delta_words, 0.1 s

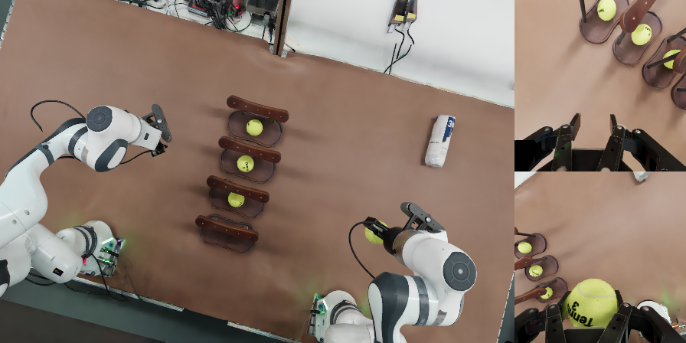R 353 982 -118, -10 99 10, 79 14 -60, 64. L -335 1183 178, 18 98 0, 36 -7 -93, 46. Camera 1436, 1 100 6, 100 -1 0

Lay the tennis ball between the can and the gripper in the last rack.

R left 68 up 25 away 58 tipaway 2 ccw 22 tipright 4 close 40 L right 0 tipaway 0 close 1
